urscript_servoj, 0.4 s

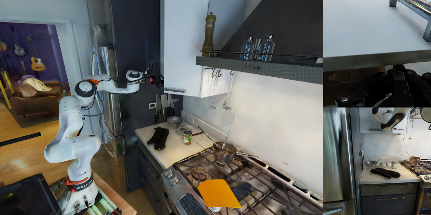R joints 67 45 -79 -82 -33 135 -6, 788 8 574, 57 -80 -19, -9 17 -98, 0. Camera -207 -775 867, 70 60 -38, 65 -76 0
servoj([1.1638, 0.7796, -1.3758, -1.4373, -0.5845, 2.3603, -0.0994])
rq_move(255)

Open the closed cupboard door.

servoj([1.3559, 0.7310, -1.5104, -1.6739, -0.6595, 2.3816, -0.0510])
rq_move(254)
